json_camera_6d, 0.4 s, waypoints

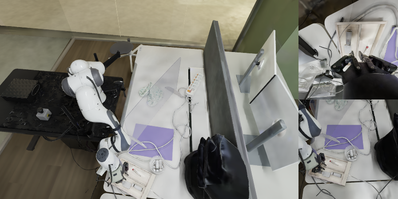R -156 510 1097, 25 66 71, 44 -73 53, 26. Camera 1266, 0 -58 -81
{"arm": {"position": [-0.156, 0.510, 1.097], "rotation": [-0.864, -0.181, 0.469, 0.439, -0.727, 0.528], "gripper": 0.026}}

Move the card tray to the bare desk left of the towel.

{"arm": {"position": [-0.173, 0.487, 1.105], "rotation": [-0.858, -0.151, 0.491, 0.431, -0.731, 0.529], "gripper": 0.026}}
